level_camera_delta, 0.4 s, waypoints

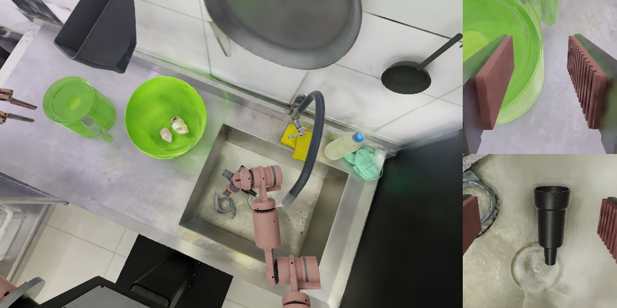R 9 997 104, -9 99 9, 56 -2 82, 64. L -585 697 270, 61 79 -4, -5 -1 -100, 31. Camera 1175, 0 98 21, 100 0 0

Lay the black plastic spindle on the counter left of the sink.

R542578494502496507501 L500500500500500500501
